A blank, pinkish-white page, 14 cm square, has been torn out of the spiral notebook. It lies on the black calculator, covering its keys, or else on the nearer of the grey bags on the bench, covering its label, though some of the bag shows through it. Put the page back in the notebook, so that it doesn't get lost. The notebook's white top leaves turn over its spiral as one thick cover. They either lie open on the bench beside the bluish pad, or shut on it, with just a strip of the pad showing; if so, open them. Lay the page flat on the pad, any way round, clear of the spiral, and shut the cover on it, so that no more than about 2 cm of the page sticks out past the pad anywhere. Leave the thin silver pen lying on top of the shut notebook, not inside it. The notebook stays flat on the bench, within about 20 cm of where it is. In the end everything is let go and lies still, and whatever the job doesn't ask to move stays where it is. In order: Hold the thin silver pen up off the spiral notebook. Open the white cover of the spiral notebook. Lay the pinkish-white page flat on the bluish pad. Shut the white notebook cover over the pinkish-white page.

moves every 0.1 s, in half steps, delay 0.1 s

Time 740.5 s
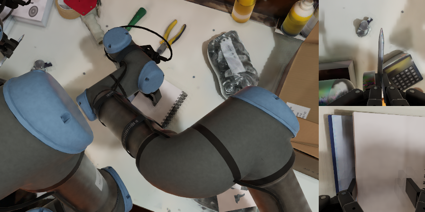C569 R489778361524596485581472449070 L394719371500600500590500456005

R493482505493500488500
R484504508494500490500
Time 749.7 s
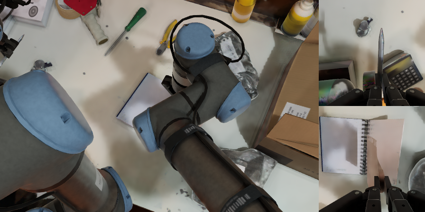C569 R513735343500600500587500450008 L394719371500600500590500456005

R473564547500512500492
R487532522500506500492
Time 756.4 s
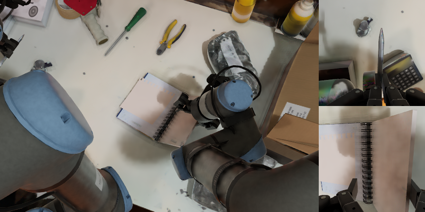C569 R516760344471594518580534450070 L394719371500600500590500456005

R416454553
R411466557
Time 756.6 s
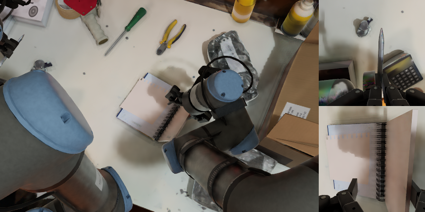C569 R508756349471594518579534450070 L394719371500600500590500456005

R403492560
R405508559
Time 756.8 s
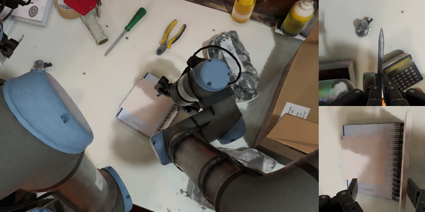C569 R501755353471594518579534450070 L394719371500600500590500456005

R408536556
R414550554
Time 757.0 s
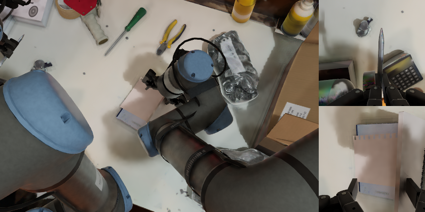C569 R491758360471594518579534450070 L394719371500600500590500456005

R431566542
R445566535
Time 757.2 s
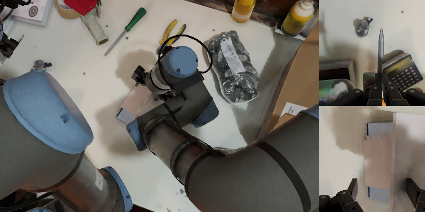C569 R485764364471594518579534450070 L394719371500600500590500456005

R463564521
R472556516
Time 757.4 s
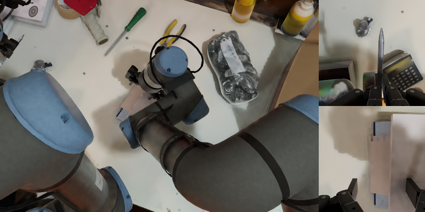C569 R482768366471594518579534450070 L394719371500600500590500456005

R482546509
R488538507
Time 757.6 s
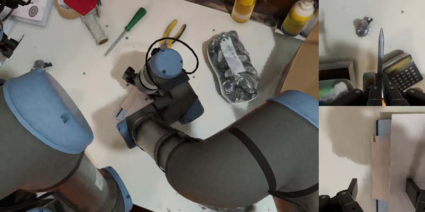C569 R480773367471594518579534450070 L394719371500600500590500456005

R491532506
R493528505
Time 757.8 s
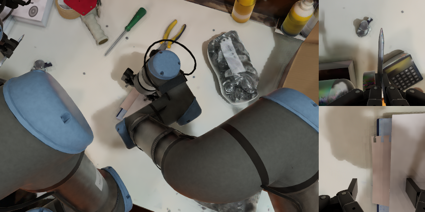C569 R479775367471594518579534450070 L394719371500600500590500456005

R494518502
R498508501
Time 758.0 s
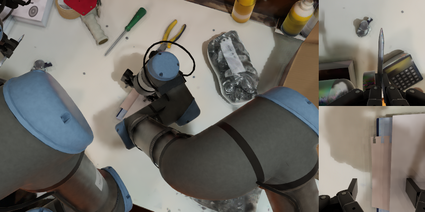C569 R479777367471594518579534450070 L394719371500600500590500456005

hold
hold
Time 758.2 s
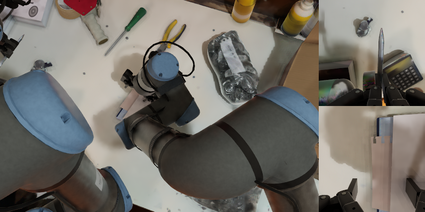C569 R479777367471594518579534450070 L394719371500600500590500456005

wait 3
R500482500
R500460500
R507434495 L526512496500502500496
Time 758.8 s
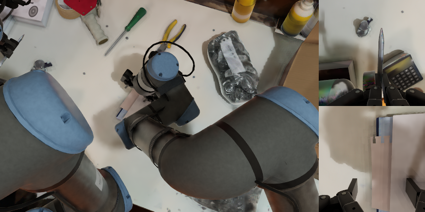C569 R479774367471594518580534450070 L395719371500600500590500456005

R513424489499500498500 L555524491
R531412470496498491500 L595540486500504500496
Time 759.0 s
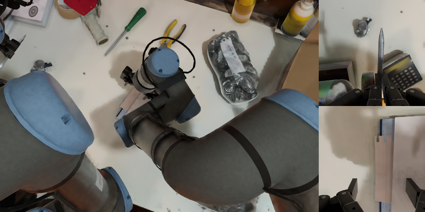C569 R480769366471594517580534450070 L399721370500600499590500455005

R546404458492498484500 L614546485
R560392444490496480500 L631552483500504500496
